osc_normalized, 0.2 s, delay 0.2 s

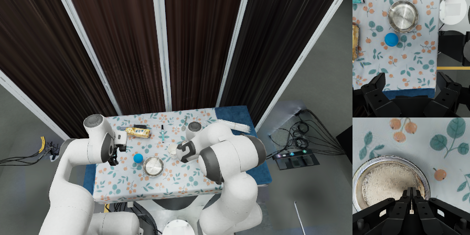R 424 -155 46, 0 0 -100, -96 -27 0, 1. L 328 247 311, 1 0 -100, -100 1 -1, 85. Camera -91 -40 1254, 55 -2 -84, -8 -100 -2

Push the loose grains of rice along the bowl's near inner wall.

[0.025, 0.008, 0.002, 0.000, 0.000, 0.000, 0.99, 0.000, 0.000, 0.000, 0.000, 0.000, 0.000, -1.00]
